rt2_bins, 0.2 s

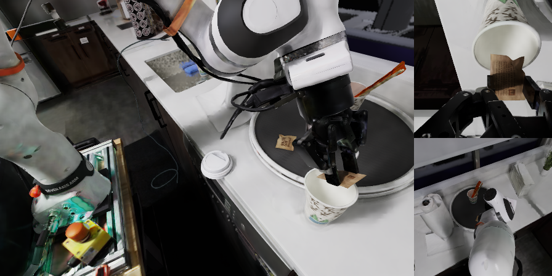R 532 -375 163, 3 -51 -86, 100 7 -1, 40. Camera 282 -495 476, 19 71 -68, 91 -39 -16

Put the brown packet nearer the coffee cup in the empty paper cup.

0 127 129 118 128 128 128 142
